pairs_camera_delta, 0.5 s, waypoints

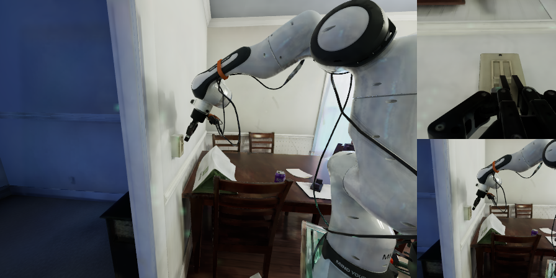R -115 -1 745, -46 85 26, -12 23 -97, 10. Camera 570, 2 -98 -22

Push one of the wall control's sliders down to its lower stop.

position x=-15 y=+16 z=+8 rotation rx=-0.9 ry=-0.1 rz=-1.3 grip=+1
